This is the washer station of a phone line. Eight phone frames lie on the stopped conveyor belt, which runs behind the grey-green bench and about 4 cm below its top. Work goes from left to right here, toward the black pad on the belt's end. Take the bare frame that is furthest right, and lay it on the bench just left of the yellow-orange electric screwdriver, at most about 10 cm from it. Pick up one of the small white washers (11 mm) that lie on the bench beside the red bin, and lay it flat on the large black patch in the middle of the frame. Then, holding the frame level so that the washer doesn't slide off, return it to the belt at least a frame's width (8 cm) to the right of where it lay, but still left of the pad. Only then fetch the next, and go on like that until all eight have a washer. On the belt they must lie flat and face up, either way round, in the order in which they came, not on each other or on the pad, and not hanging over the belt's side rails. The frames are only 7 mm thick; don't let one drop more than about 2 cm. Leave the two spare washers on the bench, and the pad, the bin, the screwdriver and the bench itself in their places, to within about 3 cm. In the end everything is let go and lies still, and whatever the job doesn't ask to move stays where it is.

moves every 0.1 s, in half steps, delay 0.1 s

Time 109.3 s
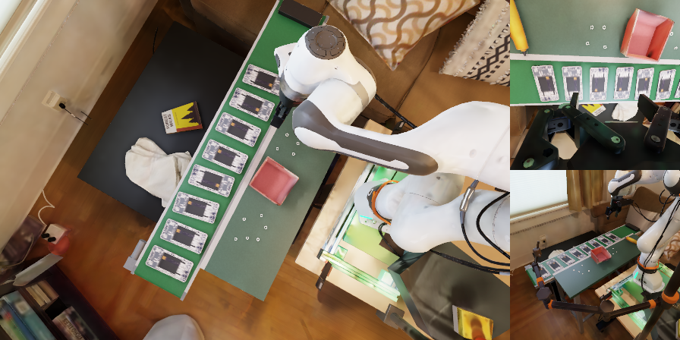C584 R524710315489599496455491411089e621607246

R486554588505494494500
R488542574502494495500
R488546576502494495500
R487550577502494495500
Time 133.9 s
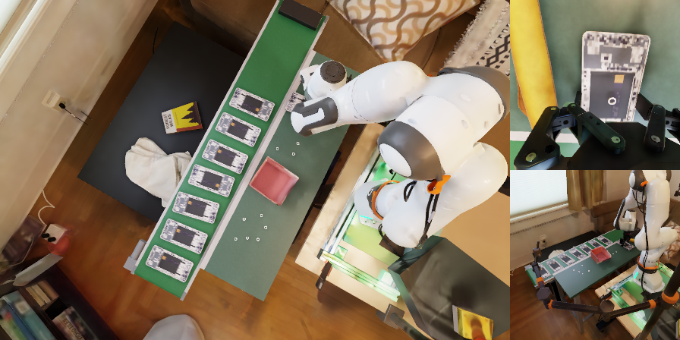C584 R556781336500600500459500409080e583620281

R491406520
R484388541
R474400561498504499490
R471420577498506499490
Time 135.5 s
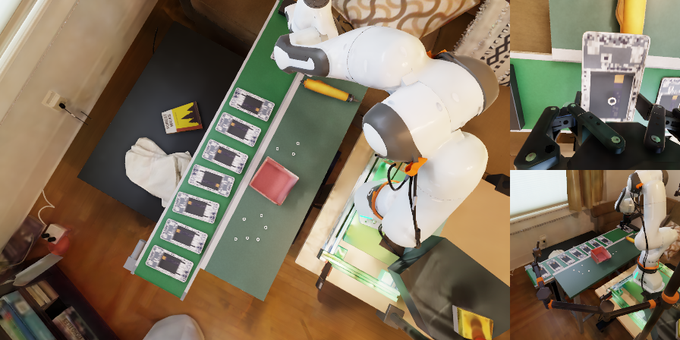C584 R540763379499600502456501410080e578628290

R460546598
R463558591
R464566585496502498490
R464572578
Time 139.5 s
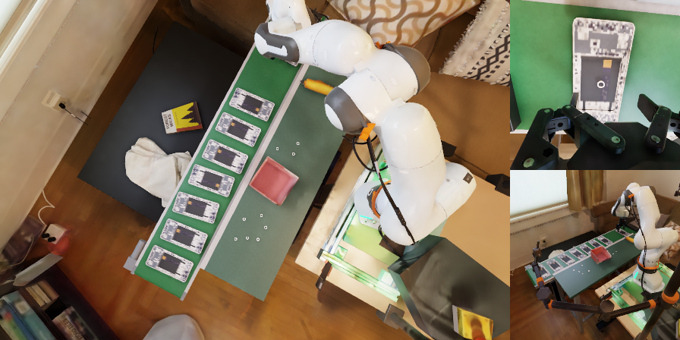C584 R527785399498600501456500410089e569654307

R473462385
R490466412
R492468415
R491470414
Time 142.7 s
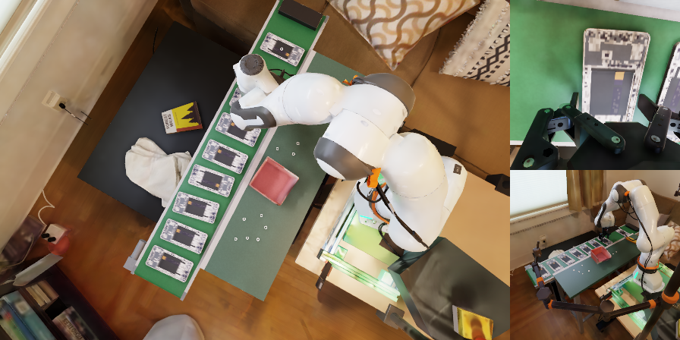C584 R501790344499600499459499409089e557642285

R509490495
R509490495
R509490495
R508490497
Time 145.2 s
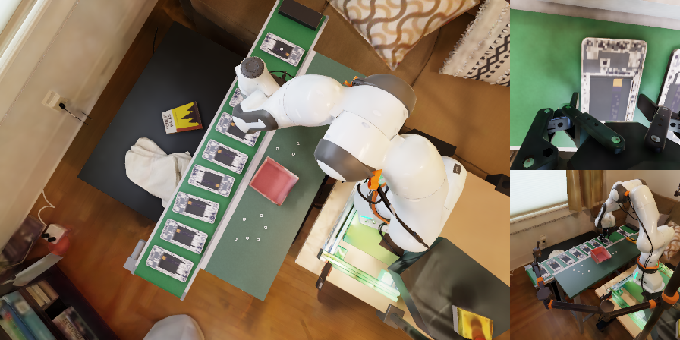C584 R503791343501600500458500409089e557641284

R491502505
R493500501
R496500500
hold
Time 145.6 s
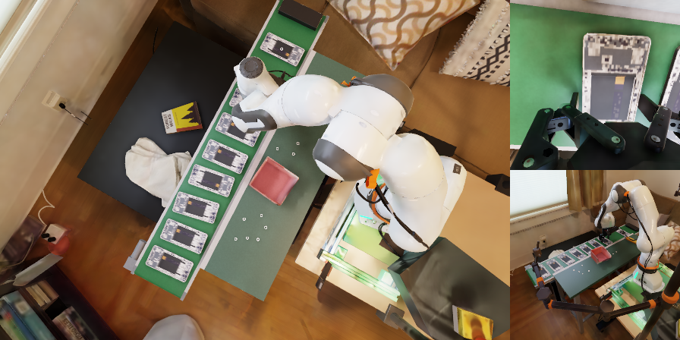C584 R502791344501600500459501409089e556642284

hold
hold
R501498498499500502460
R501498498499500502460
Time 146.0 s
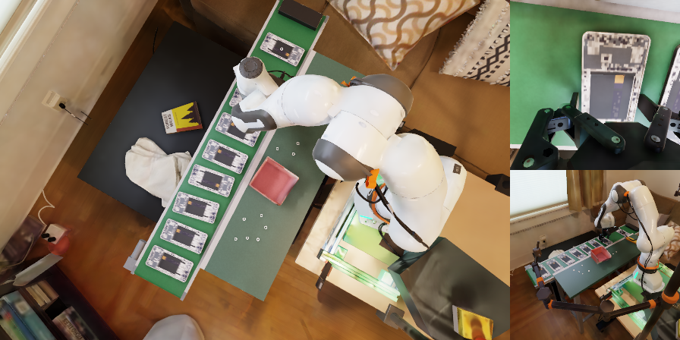C584 R502791344501600500459501409087e556642284

R501496498499500502460
R506496496500500500460
R506480496500500500460
R506466496500498500460
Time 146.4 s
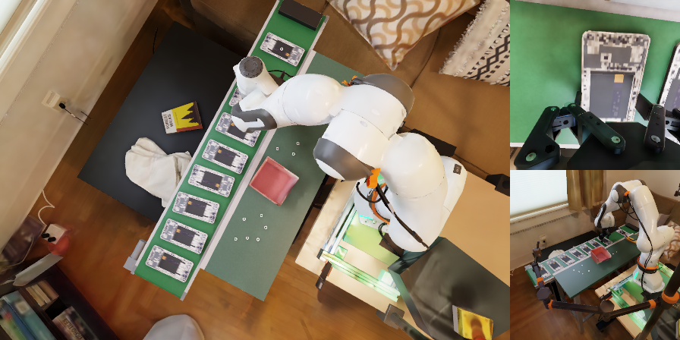C584 R501791344500600500459500409080e557642284

R504446495
R507430494
R547412497
R590400499
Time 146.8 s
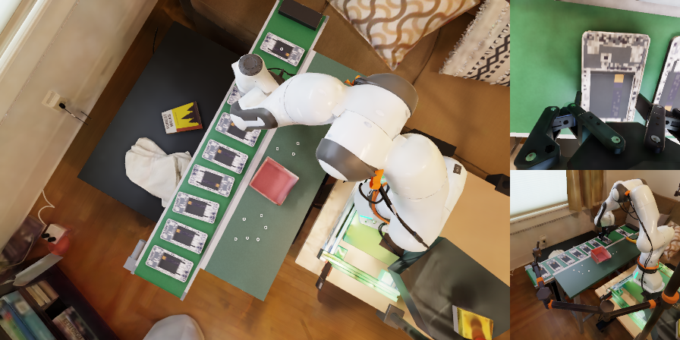C584 R500786345498600501458500409080e558639284

R622414492
R636434481498496495490
R638452468498496495490
R611466465497496497490
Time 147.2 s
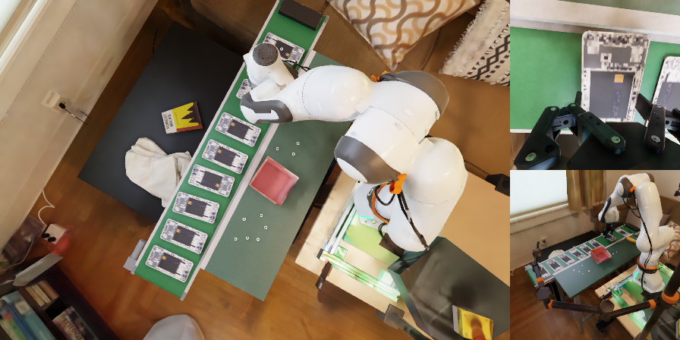C584 R512777347499600500458500409080e566631282

R604474464
R603478466
R611480465503494499490
R596480469
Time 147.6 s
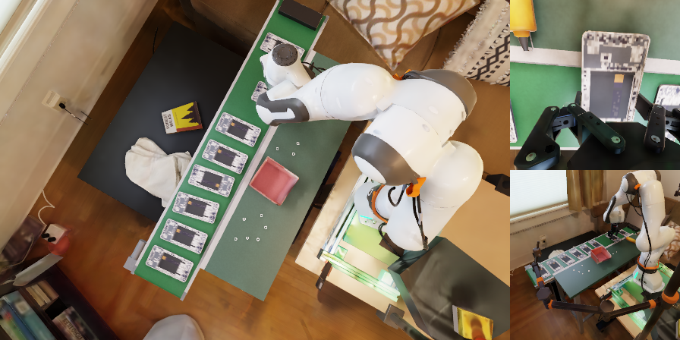C584 R525776344500600499458499409080e572625280

R596480467
R599480466
R607484463
R595484466
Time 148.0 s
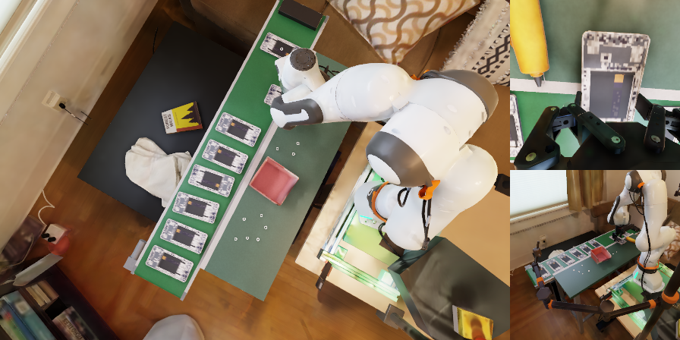C584 R537776341500600499458499409080e577622279

R587492467
R575500470
R568504472
R558506474
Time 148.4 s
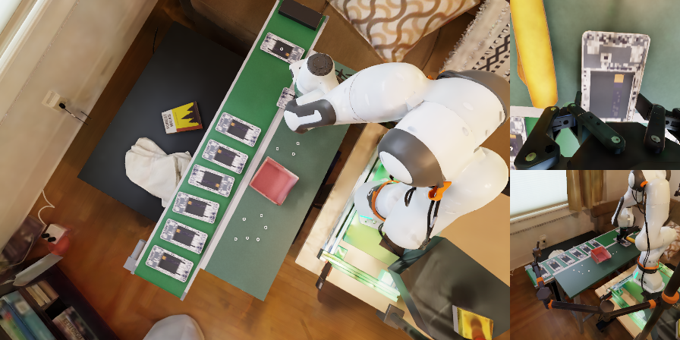C584 R549777338501600500459500409080e582620279

R547504475
R537502477
R527498479
R519500482
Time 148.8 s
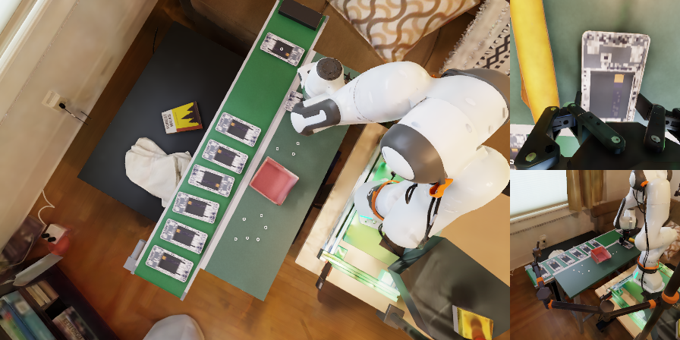C584 R555779337501600500459500409080e583620280

R514504484
R510504487
R509508489
R511510490
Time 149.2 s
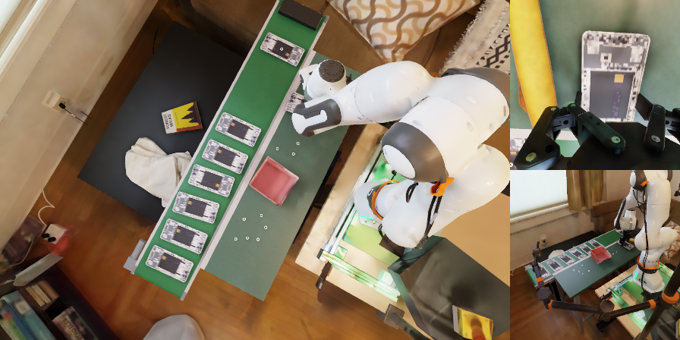C584 R555780336500600500459500409080e583620281

R510510492
R510510492
R510506493
R510502493
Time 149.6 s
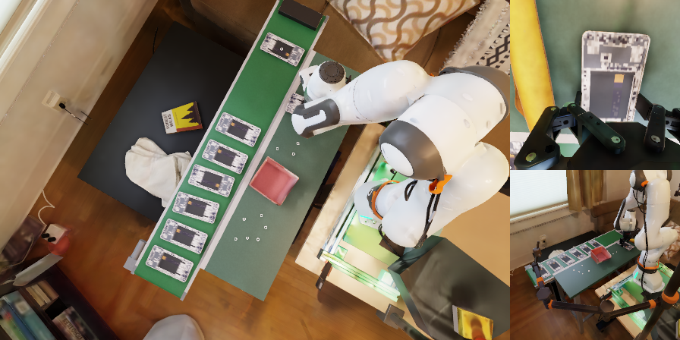C584 R556781335500600500459500409080e583620281

R510502493
R510502493
R510502493
R510502493
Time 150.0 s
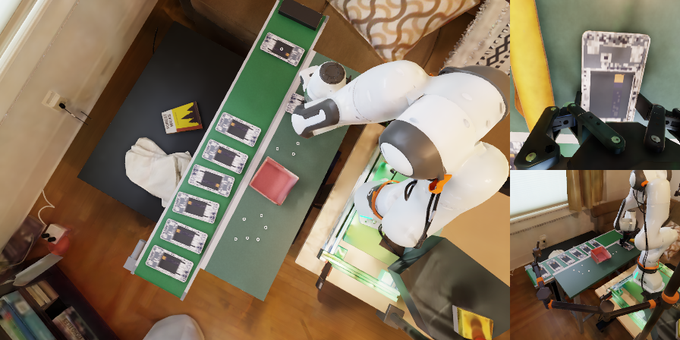C584 R556781335500600500459500409080e583621282

R510502493
R508502493
R508502493
R503500493498500499514
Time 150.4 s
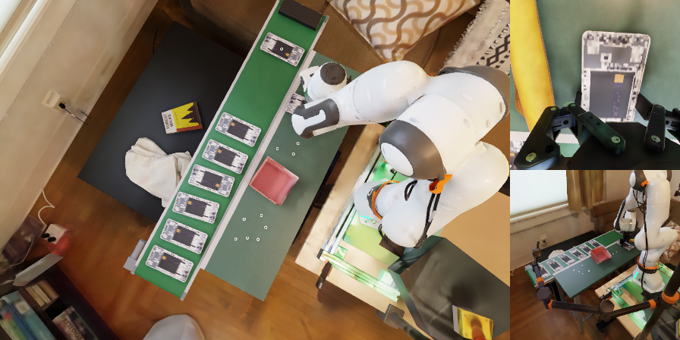C584 R556781335500600501460500408080e583621282

R497498492498500499509
R497490492498500499509
R496482494
R495472498
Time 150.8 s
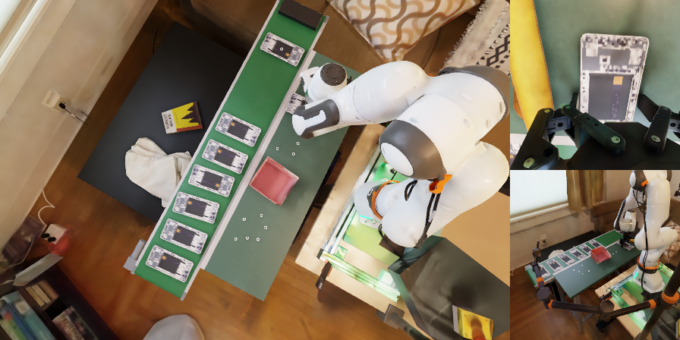C584 R556782335500600500460500408089e583620281

R492462499
R499446497
R506434496
R498432466
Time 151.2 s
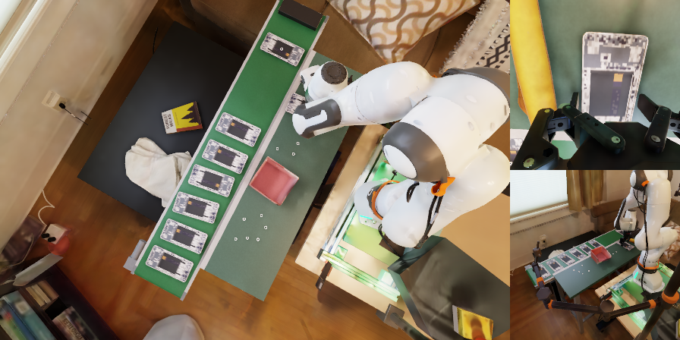C584 R556779335499600501460500408089e584619280

R486432439
R479442425
R471452410498502499460
R471462403498502499460
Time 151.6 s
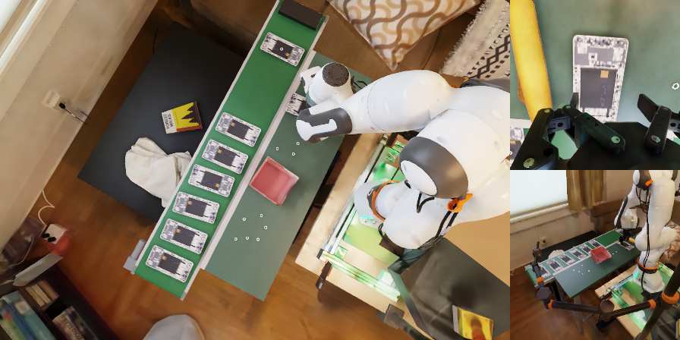C584 R555773331499600501461501408089e588615274

R476468412498504499460
R475476410498504499460
R472480412498504499463
R472482417501502498473
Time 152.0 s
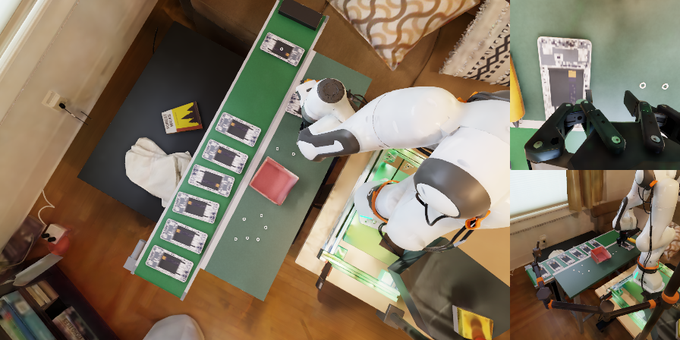C584 R551770319500600500461500408054e591612267

R473496428501502498484
R476504441502502501494
R481512454
R483514466
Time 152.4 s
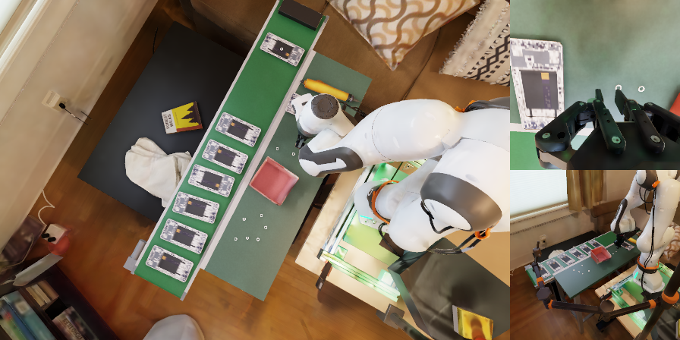C584 R548771307500600499462500408027e592611263

R484516473
R482514476
R483512484
R485512489
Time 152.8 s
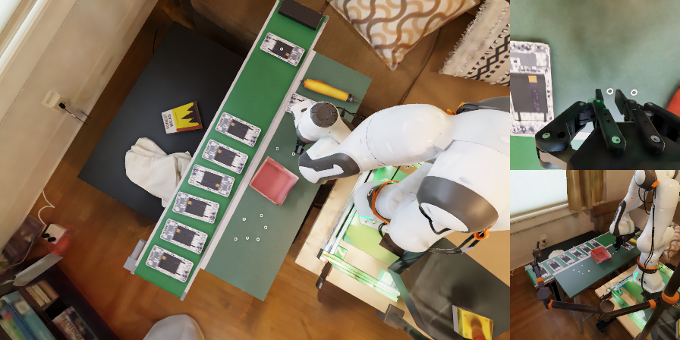C584 R547773304500600500462500407027e590612263

R486514492
R487514494
R488514497
R489514499
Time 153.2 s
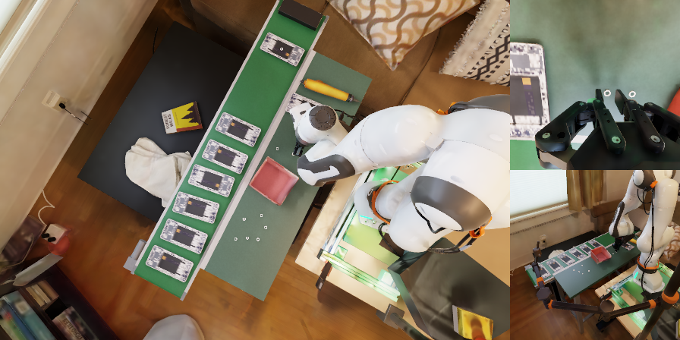C584 R547775302500600500461500408027e588613264

R490510502
R489506504
R489502506
R489500506
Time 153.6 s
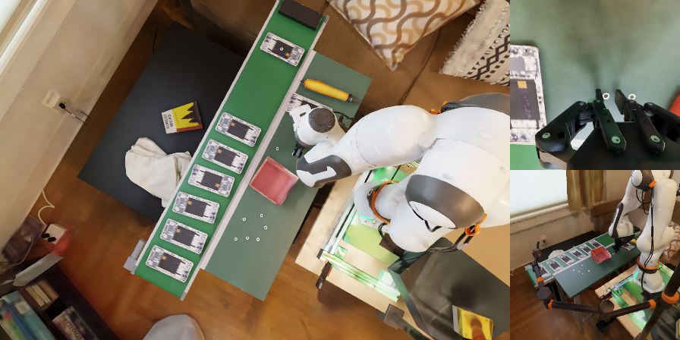C584 R547777302500600500461500408027e586613265

R489498506
R489498506
R489498506
R489500504
R495500502
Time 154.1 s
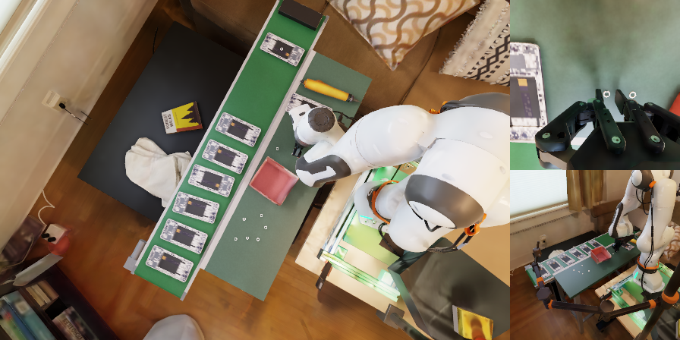C584 R546776302500600500461500408027e586613265

hold
hold
hold
hold
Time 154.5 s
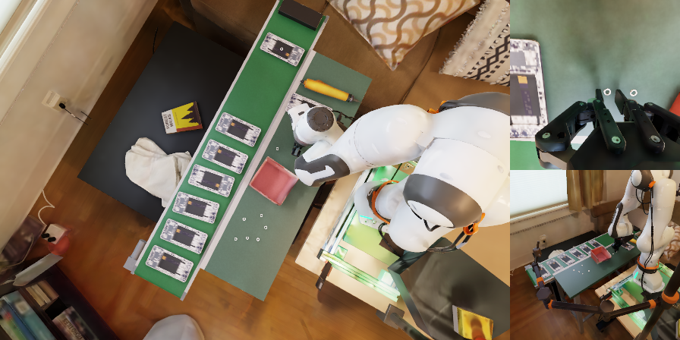C584 R546776303500600500461500408027e585614265

hold
R498504499498502499495
R495510502498502499495
R494512504
R496514505
R498514504
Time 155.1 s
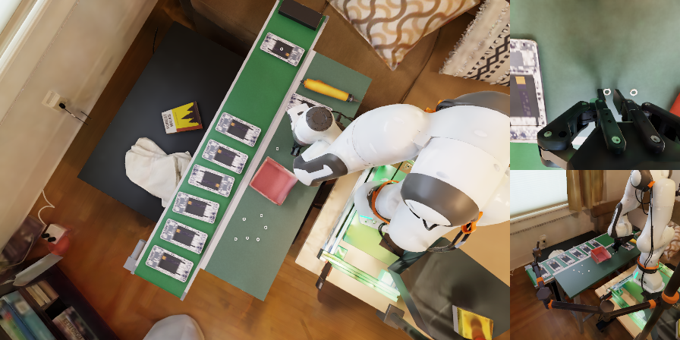C584 R545777303500600500460500409022e584614266

R498512504
R498510504
R500508504
R500508504
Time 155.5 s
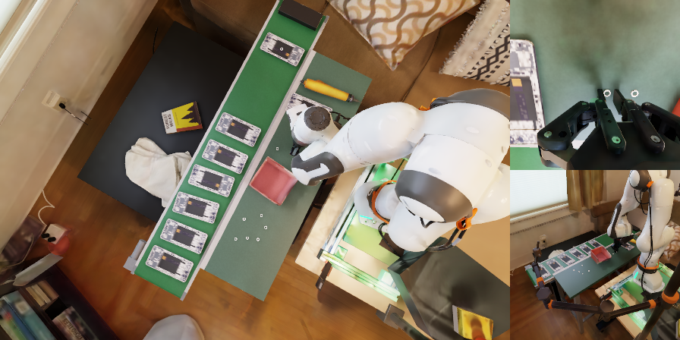C584 R545779302500600499459499409022e583615267

R500508504
R500500500500500500500
hold
hold
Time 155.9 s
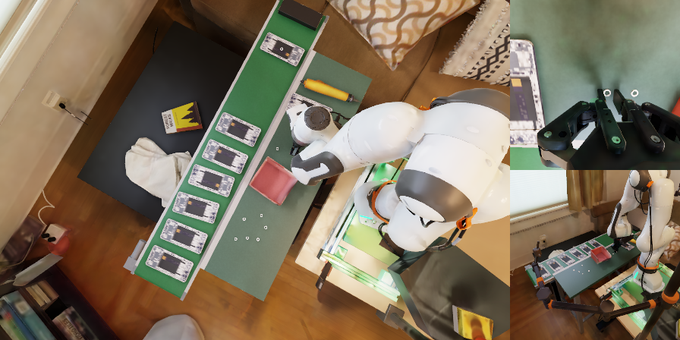C584 R545779302500600499458499409022e583615267

hold
R500500500500500500478
R500500500500500500478
R500500500500500500482
R501500498500500500491
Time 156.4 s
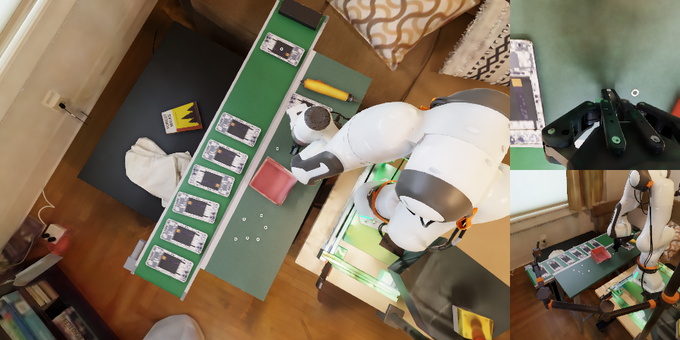C584 R545779303500600499458499409010e583615267

R501500498500498500491
R501500498500498500491
hold
hold
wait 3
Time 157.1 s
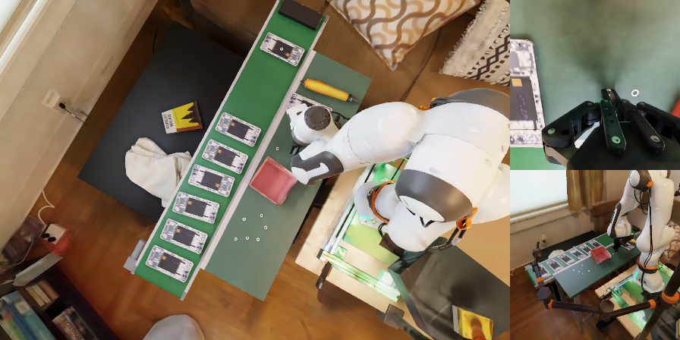C584 R545779303500600499458499409010e583615267

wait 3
R500484500
R500468500
R500450500
R501432503
R510430531
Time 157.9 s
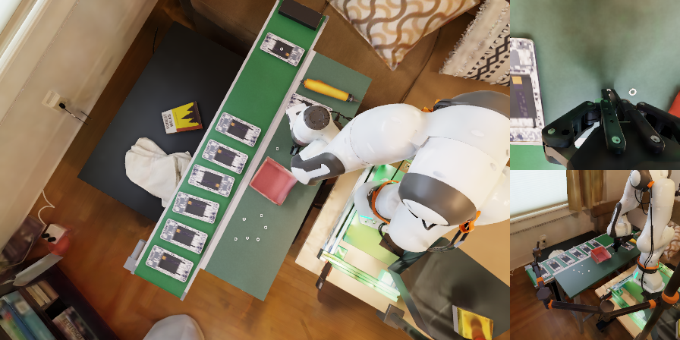C584 R544777302501600498460499408010e585614266

R521436556
R527448565
R532464578
R533476592
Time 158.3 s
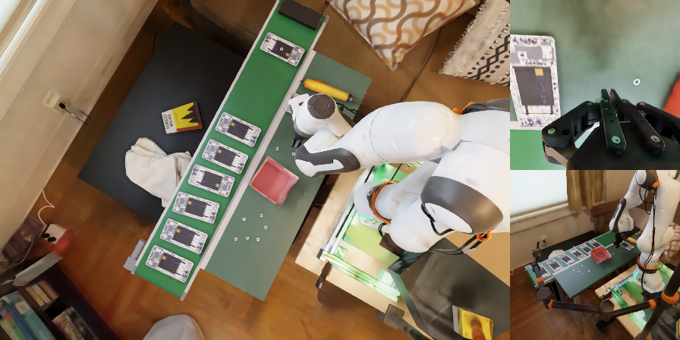C584 R546769308500600498459498409010e592611263

R531484591503498499491
R532492598
R533502601
R531508596502496496491
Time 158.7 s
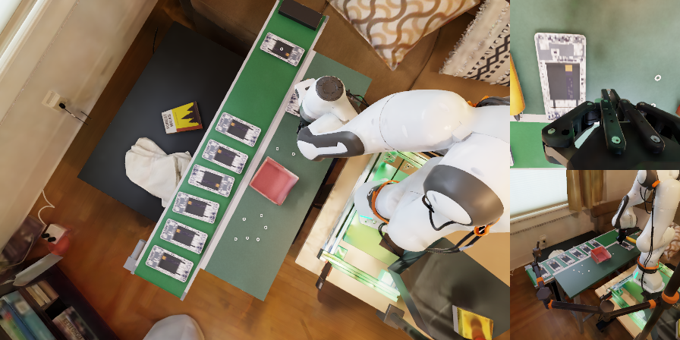C584 R549767320499600499459499409010e594611265

R527524589
R524536577
R519542566
R514542557
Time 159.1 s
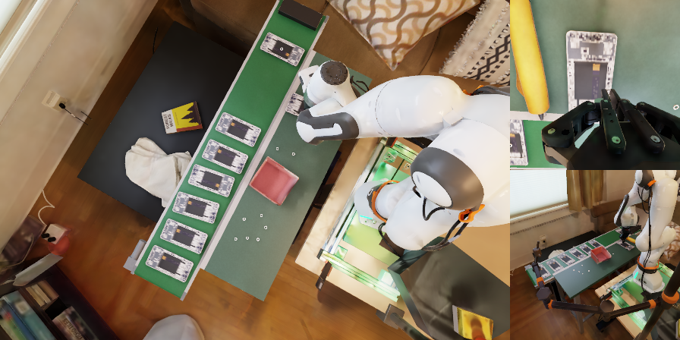C584 R553769330499600499460499408010e591613270

R507538543
R501532531
R502526521
R502520514
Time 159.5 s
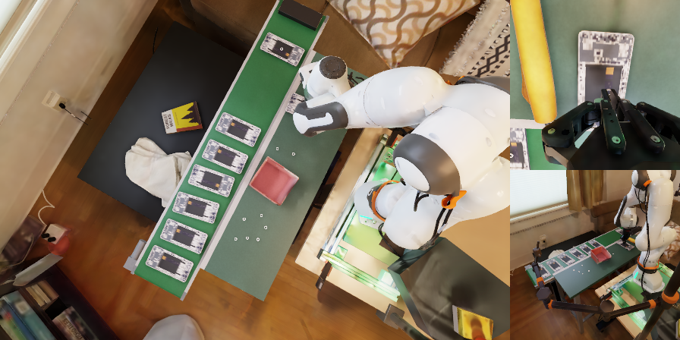C584 R555774334501600498460499408010e586616275

R504514515
R504506515
R503502517
R502500519
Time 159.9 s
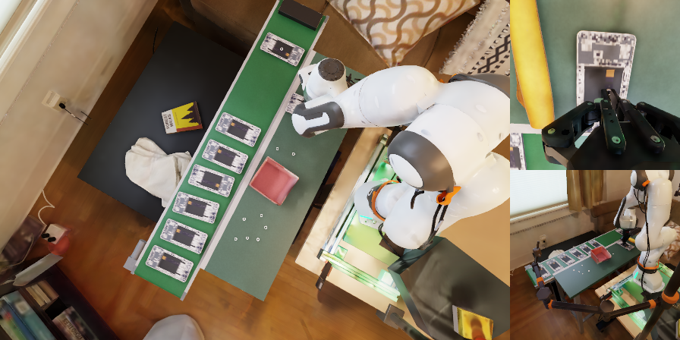C584 R555776333501600498461498408010e585618277

R501500518505500502540
R501498518505500502540
R502500514504500502540
R503502508502500501540
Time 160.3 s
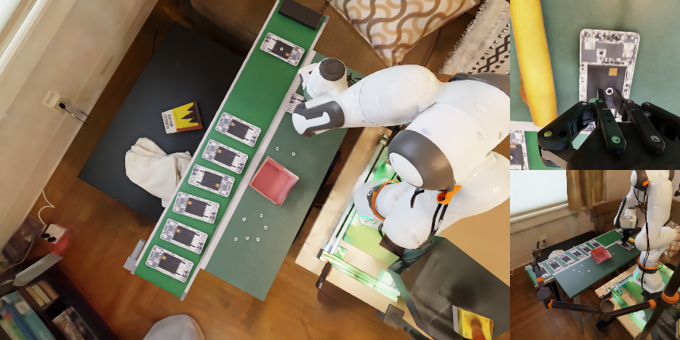C584 R555776335500600499461500408026e585618277

R502502505500500500540
R499504502500500500540
R498504499500500500538
R498506499500500500528
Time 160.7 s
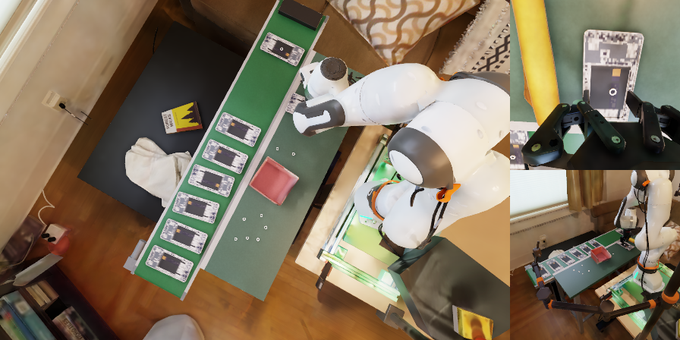C584 R555776336500600500460500408061e585618278

R498508499500500500518
R500510500500500500509
R503512499
R505514498
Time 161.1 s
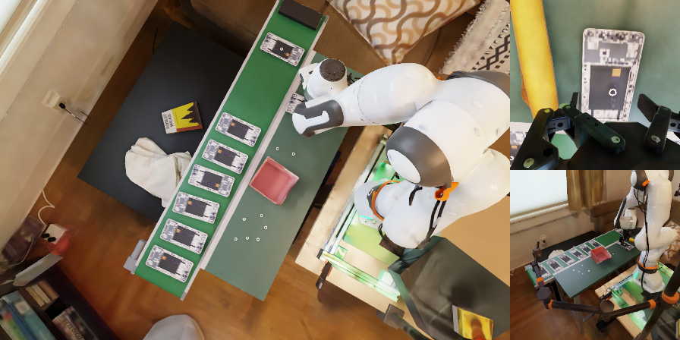C584 R555777336500600500461500408089e584618279

R505512498
R503506499
hold
hold
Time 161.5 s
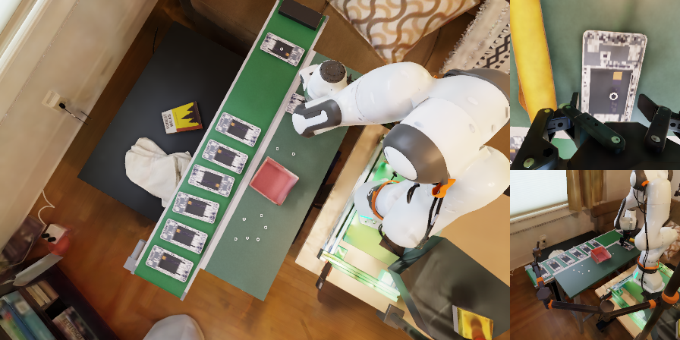C584 R556779335500600500461500408089e584619280

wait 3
R503504499
R505508498
R505512498
R505514498
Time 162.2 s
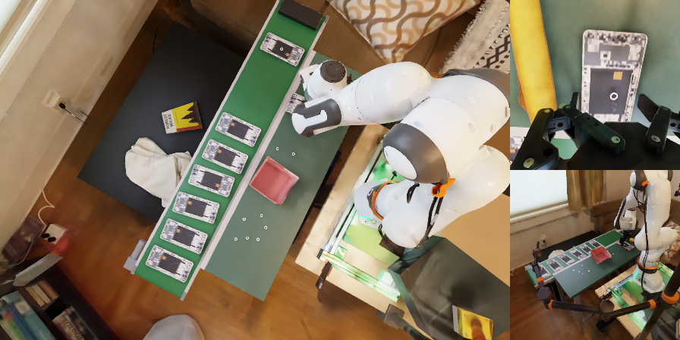C584 R555779335500600500461500408089e583620280

R503512497
R503508499
R502504501
hold
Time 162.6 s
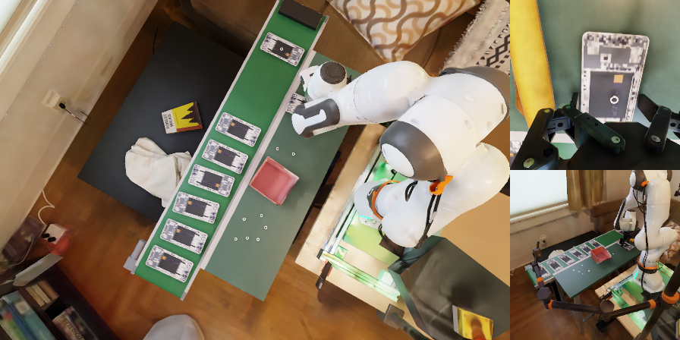C584 R556781335500600500461500408089e583620281

hold
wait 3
R498500499500502500460
R500500500500502500460
R500498500500502500460
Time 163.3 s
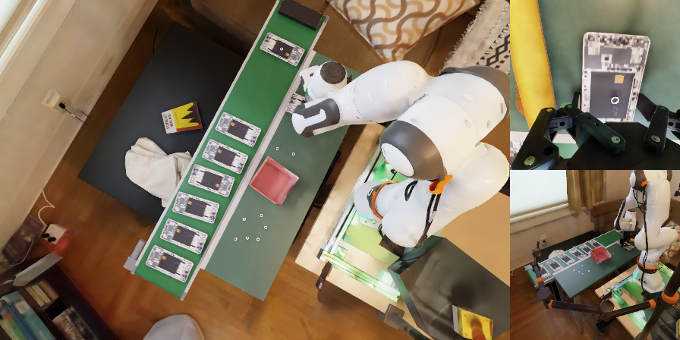C584 R556781335500600500460500408083e583620281

R500498500500500500460
R500484500500500500460
R500468500500500500460
R501450498
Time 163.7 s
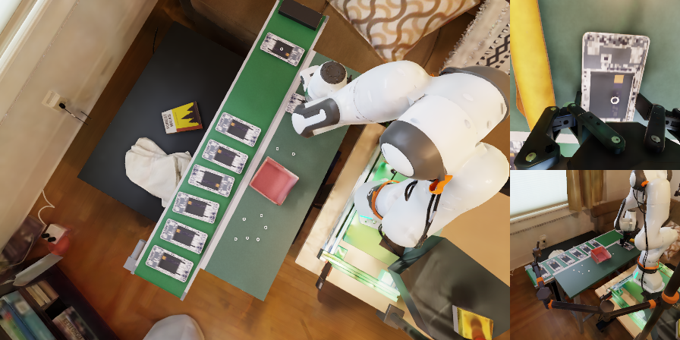C584 R556781335500600500460500408080e583620281

R502432496
R481428507
R459428517
R441434528
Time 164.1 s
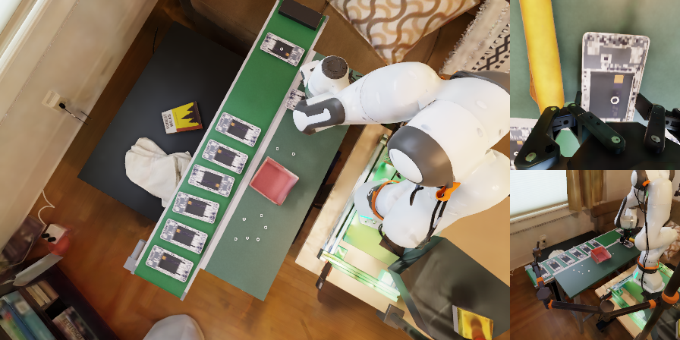C584 R554775338499600501461501408080e585618278

R454452523
R453462531497504497490
R450468537496504494490
R442470546496504494490
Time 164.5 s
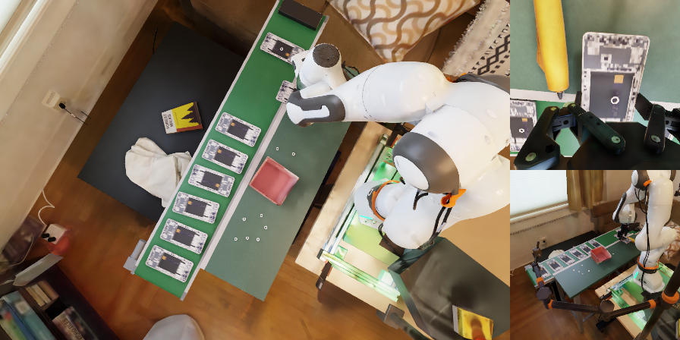C584 R545768343497600501460500408080e586617276

R453480540499502493490
R451484546499502493490
R449488549498504490490
R441486557498504490490
